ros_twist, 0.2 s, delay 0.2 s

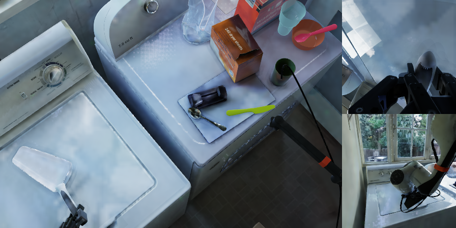R 515 119 46, 49 -55 -67, 19 82 -54, 25. Camera 216 -5 1295, 25 -24 -94, -68 -73 0

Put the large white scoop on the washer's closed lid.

twist: {linear: {x: 0.000, y: 0.000, z: 0.000}, angular: {x: 0.02, y: -0.02, z: 0.00}}
gripper: {position: 0.000}
